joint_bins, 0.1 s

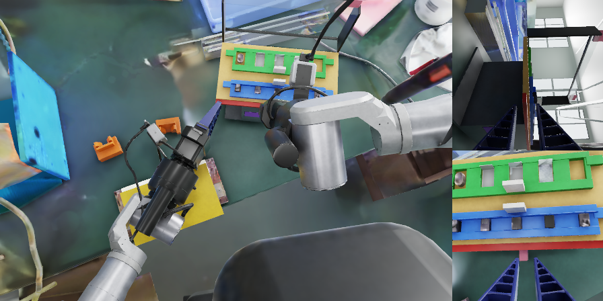R joints -76 -54 79 -122 -42 81 20, 409 -131 147, 55 -6 -84, -26 -96 -10, 19. L joints -12 20 -35 -75 10 -24 -8, 452 9 107, 82 -57 0, 0 0 100, 25. Camera 152 36 919, 24 -4 -97, -15 -99 0

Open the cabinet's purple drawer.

130 136 134 134 135 127 130 66 125 127 128 130 129 130 127 45
